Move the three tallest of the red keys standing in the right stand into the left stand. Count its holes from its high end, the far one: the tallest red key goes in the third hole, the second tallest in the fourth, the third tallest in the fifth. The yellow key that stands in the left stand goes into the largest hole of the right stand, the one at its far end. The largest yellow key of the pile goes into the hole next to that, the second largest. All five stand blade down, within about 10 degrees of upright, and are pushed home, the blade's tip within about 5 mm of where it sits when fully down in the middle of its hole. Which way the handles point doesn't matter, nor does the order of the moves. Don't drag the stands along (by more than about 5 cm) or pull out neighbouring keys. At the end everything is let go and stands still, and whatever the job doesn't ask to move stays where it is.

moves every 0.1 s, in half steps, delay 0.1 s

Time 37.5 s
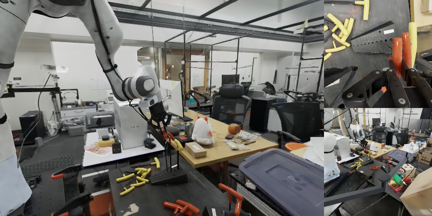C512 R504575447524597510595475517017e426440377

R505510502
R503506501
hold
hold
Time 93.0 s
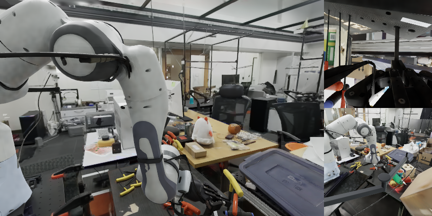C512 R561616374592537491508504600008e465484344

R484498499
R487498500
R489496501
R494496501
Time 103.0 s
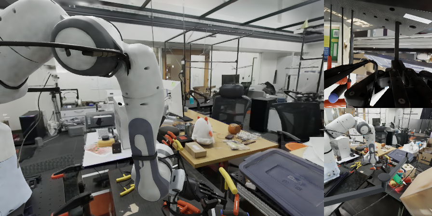C512 R557613374593534490509505599008e465482345

R499512503
R498506505
R497500508
R496500511
R495500513
R496502511
R495504509
R498508505
R498512501e503512488
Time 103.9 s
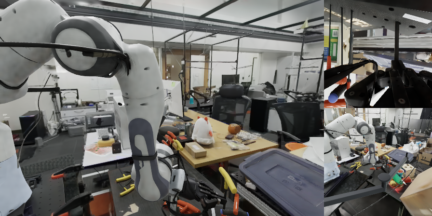C512 R557613374594534490509505600008e465482345

R498512501e503512488
R498512501
R498512501
R499512503
R498512501
R498512501
R498512501
R498512501
R497506504
R495500504
R495500507
R491500509
R493502508
R494504505
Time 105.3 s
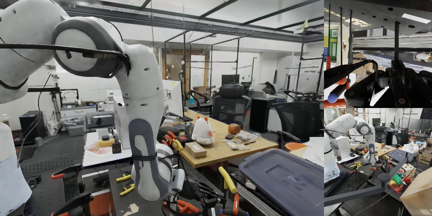C512 R557613375594534490509504600008e465482345

R496510500
R499514498
R499512498
R499512498
R499512498
R497512499
R497512499
R497512499
R497512499
R497512499
R499496498
R499478498
R510478497503500516493
R515476495504500527493
R521476492505500533493
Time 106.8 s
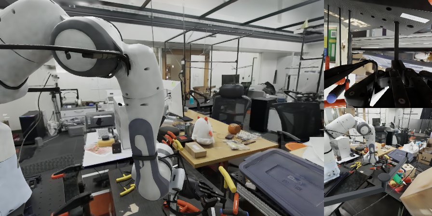C512 R558613376593536491509503600008e464482344

R522478490504500536493
R519480489501500535493e489474459
R519482489500502533493e492484460
R518484487499502530493
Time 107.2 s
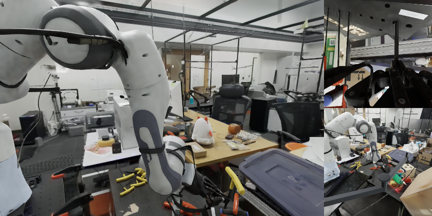C512 R560613375586551493508500600008e463479341

R514486489498500519493
R510490493497498512493
R505490497497498508493
R504490500496500506493
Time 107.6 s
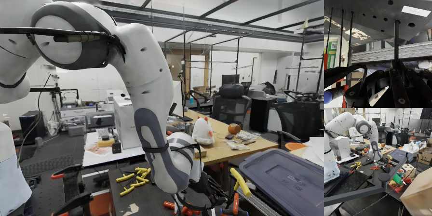C512 R562613374581558493508500600008e463479338

R505490497
R506488499
R506488499
R506488499
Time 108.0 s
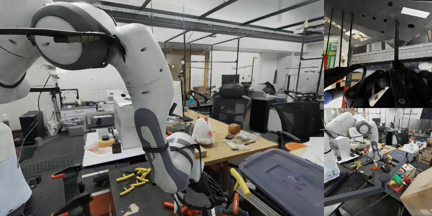C512 R562613374581559493509500600008e463479338

R503490496
R500494496
R498496496
R497496499
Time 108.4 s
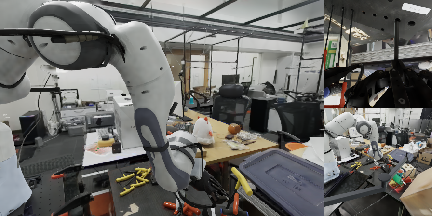C512 R563612374580560492509501600008e463479337

R498496501
R498496501
R498496501
R497496499
R497496499
R497496499
R497496499
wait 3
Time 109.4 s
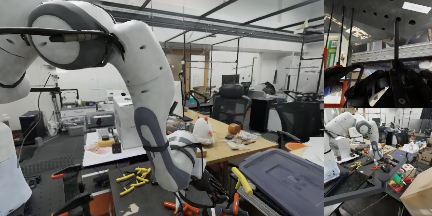C512 R563612374580560492508501600008e463478337

hold
hold
hold
hold
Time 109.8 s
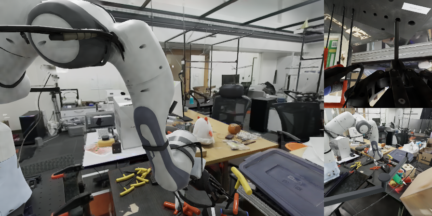C512 R562612374580560493508502600008e463478337

R503504501
R504508503
R504512503
R504516503
R504518505
R506520504
R507520505
R508522507
R510522506
R511520508
R506518508499500489493
R502516508498500483493
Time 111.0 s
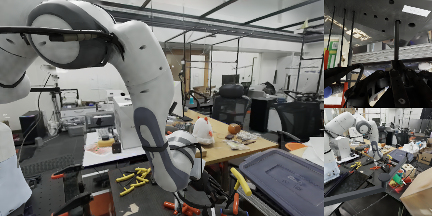C512 R562613374580560492508502600008e463478337

R494516510496500473493
R486516513499500470493
R485514516499500471493e509528505
R487510515499498471493
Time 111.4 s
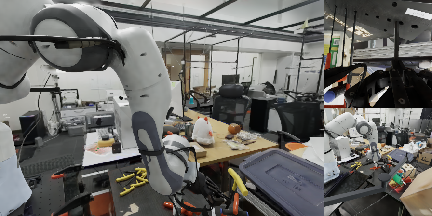C512 R560614373585552490509504600008e463480338

R489506514499498471493
R487508515501498470493
R490508516500498473493
R493508519502498481493
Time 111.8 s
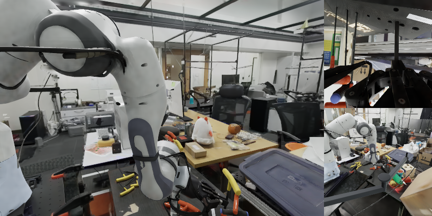C512 R558614373590541489510506599008e464481339

R498508519503496488493
R501510515505498491493
R502510513505498493493
R502510513506498495493
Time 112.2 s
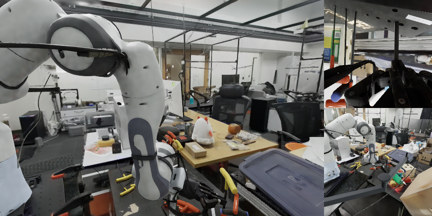C512 R557614374592537489510506599008e464482343

R502510513505498496493
R501510511
R500510509
R501512506
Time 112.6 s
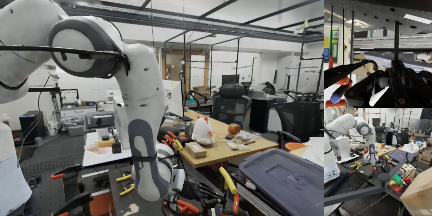C512 R557613374593534490509504599008e465482344

R501512506
R501512506
R501512506
R500506509
R499500512
R498500514
R499500516
R499502512
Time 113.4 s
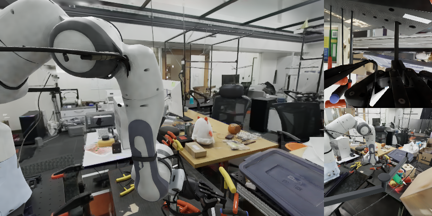C512 R557613375594534490509504600008e465483344

R499504507
R500508500
R501512497
R501512497
R501512497
R501512497
R501512497
R501512497
R501512497
R501512497
R501512497
R499506498
R497500499
R495500498
R490500498
R493502499
R493504499
R496508500
R499512498
R499512498
R499512498
R499512498
R499512498
R499512498
R499512498
R499512498
R499512498
R500496500
R500478500
R510476497502500517493
R518476496504500527493
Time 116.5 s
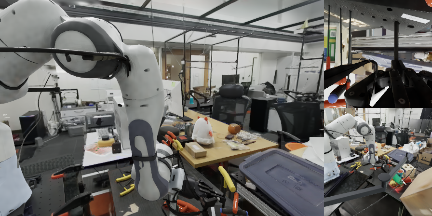C512 R557613376594534491509503600008e465482345

R522474494505500533493
R522478490504502536493
R521480488501502535493e490476456
R520482486500502533493e492484455
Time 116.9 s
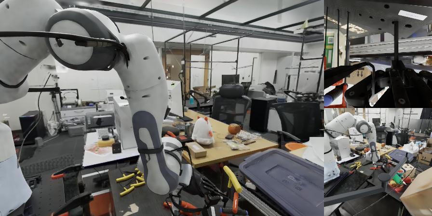C512 R560613376588547493508500600008e464479343

R520482486501502529493
R515486486499500521493
R511488490497500512493
R506488495497500508493
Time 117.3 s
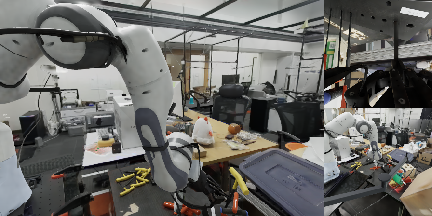C512 R562613375582557493508500600008e463479340

R505488497498500505493
R505488497
R507486497
R507486497
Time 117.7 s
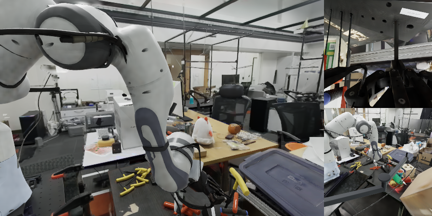C512 R562614375581558493508500600008e463479339

R506486495
R504490494
R500494496
R498496496
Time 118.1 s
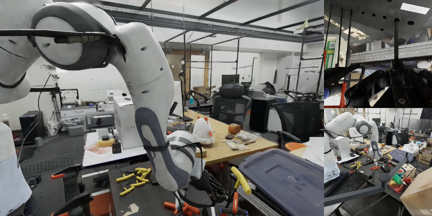C512 R563612375580559493509500600008e463479338

R498498501
R496498502
R496498502
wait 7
R500496500
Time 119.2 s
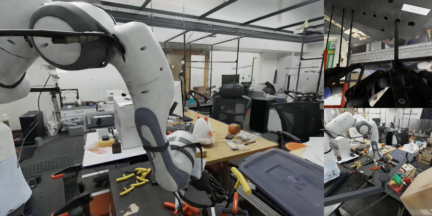C512 R562612375580560493508501600008e463479337

R502494499
R502496499
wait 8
R502502504
R503506505
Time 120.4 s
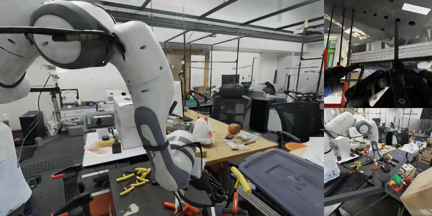C512 R562612375580560493508501600008e463478338

R504508505
R504512503
R505514502
R507516501
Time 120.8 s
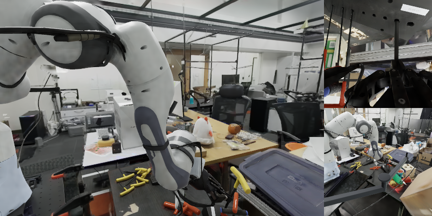C512 R562612375580560493507501600008e463478338

R508516503
R511518504
R511518504
R511518504
R506518504500502491493
R500516504498502483493
R490516507498500477493
R480514510499498474493
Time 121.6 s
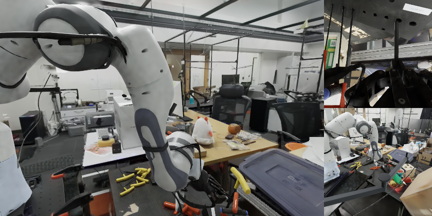C512 R563613375583556491509503600008e463479339

R479510508499498476493
R479506508499498476493
R478506506499498476493
R478508506499498474493
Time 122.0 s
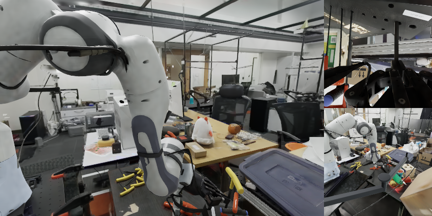C512 R560614375589545490510503599008e464481341

R479508508498498479493
R485510510500496487493
R491510509501496493493
R493510508
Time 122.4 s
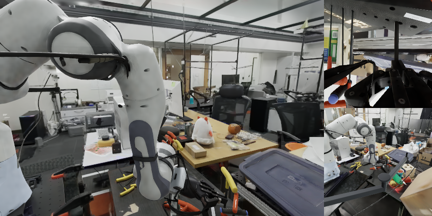C512 R558613375593535489510504599008e465483343

R493510508
R493510508
R492510506
R494510505
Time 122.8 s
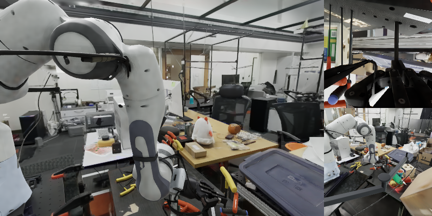C512 R558613375593534490509504599008e465483344

R494510505
R494510505
R494510505
R493504508
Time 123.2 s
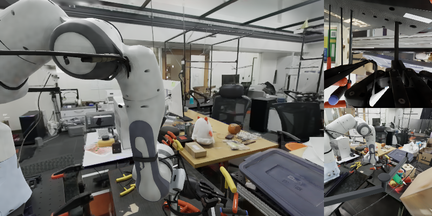C512 R558613375594534490509504599008e465483344

R491498509
R490498511
R488498512
R489500510
R493502508
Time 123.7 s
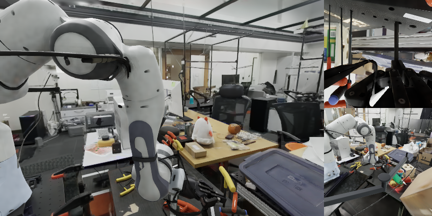C512 R557613376594533490509503600008e465483344

R495506504
R498510501
R498510501
R498510501
R498510501
R498510501
R498510501
R498510501
R498510501
R498510501
R495504504
R493498508
R489498510
R487498511
R487500511
R490502507
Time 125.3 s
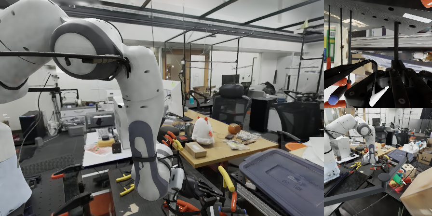C512 R557613377594533491509503600008e465483344

R495506503
R496510502
R496510502
R496510502
R496510502
R496510502
R496510502
R496510502
R496510502
R498510501
R502496504
R508484507
R513482505502500513493
R517480503502500519493
R520480499503502521493
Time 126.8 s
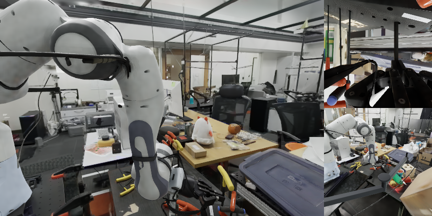C512 R557614378593535492508502600008e465483344

R520482490503504525493
R523482484503504530493
R520486486502504523493e493484463
R515488486501504515493e496492464
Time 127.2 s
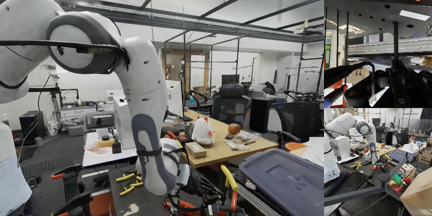C512 R559614378589545494507500600008e464480343

R514488487497504508493
R512488488496504506493
R514488491495504504493
R512488492495504504493
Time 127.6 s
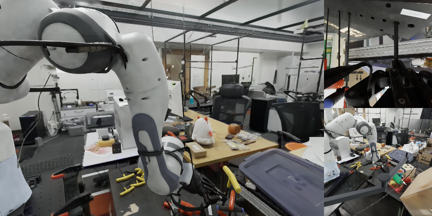C512 R559614378587549494507499600008e464480340

R514488491495504504493
R512488492
R512488492
R510490493
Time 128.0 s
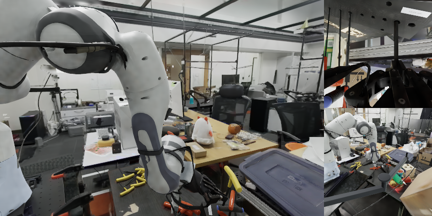C512 R559613377586550493508500600008e464480339

R505494496
R502496499
hold
hold
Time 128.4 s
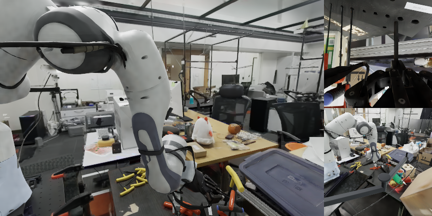C512 R561613377586550492509501600008e464480338

R494496505
R489496510
R489496510
R490498507
R490498503
R492498502
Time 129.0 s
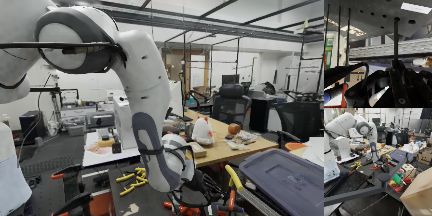C512 R560613378586551492509500600008e464480339

R491498500
R491496500
R494496501
R496494500
R499492498
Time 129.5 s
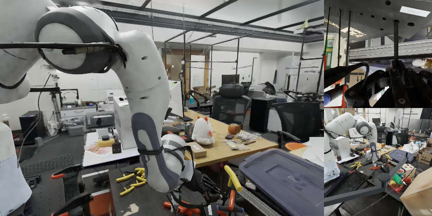C512 R559613378585551492509500600008e464480339

R501492497
R502492499
R502496499
hold
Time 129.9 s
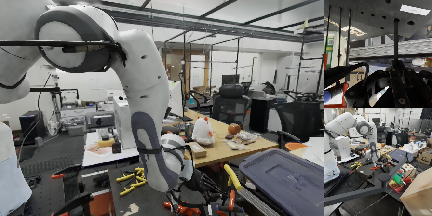C512 R559612378586551492509501600008e463479339

hold
hold
hold
hold
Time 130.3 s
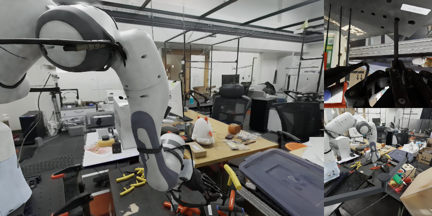C512 R559612378586550492508502600008e463479339

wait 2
R502504504
R503508505
R503512505
R504514503
R504516503
R505518502
R506518504e506526490
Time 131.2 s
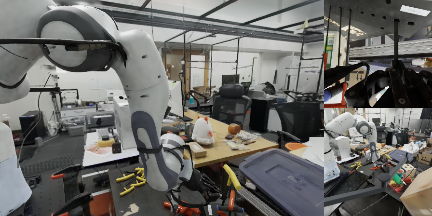C512 R559613378586550492508502600008e463479340

R509520505e507528488
R510520506
R510520506
R505518506503500492493
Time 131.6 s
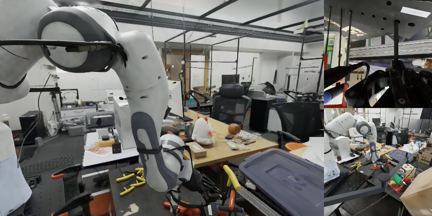C512 R559613378586550492509502600008e464480340

R501516506502500486493
R494516510501498479493
R486518511499498476493
R486516513501498479493
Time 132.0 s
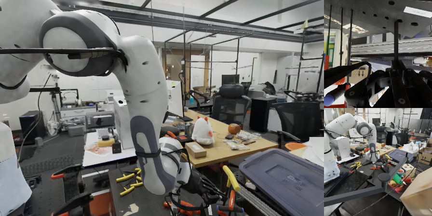C512 R559613377589544490510503599008e464481340

R484516512501496479493
R484516512501496479493
R482516513500496478493
R485516514501494484493
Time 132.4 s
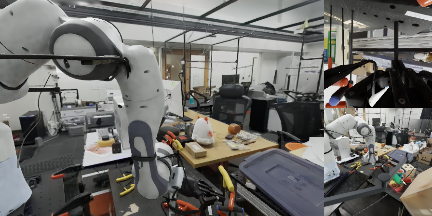C512 R557613377594533489511503599008e465483344

R491518513502496490493
R495518509503496496493
R497518508
R498518505
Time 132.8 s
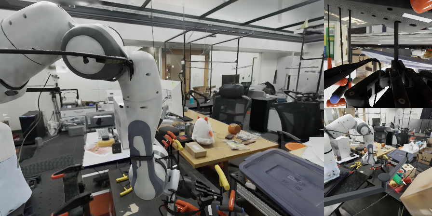C512 R555613378596528490510503599008e465484350

R498518505
R498518505
R498518505
R497518504
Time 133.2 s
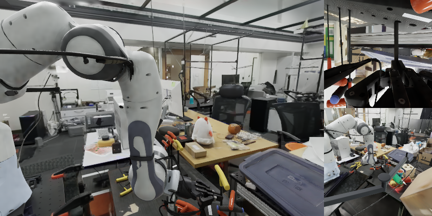C512 R555613378596527490509502600008e465484350

R497518504
R497518504
R497518504
R499502503
R500486500
R503480501502500508493
R505476502503500512493
R512476501504500527493
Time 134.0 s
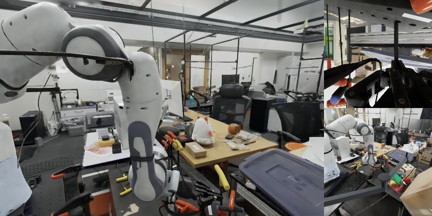C512 R556613378596527491509502600008e465484349

R517478498506500535493e486450453
R516478497503500534493e487456451
R518482496500500531493
R517488494497502530493
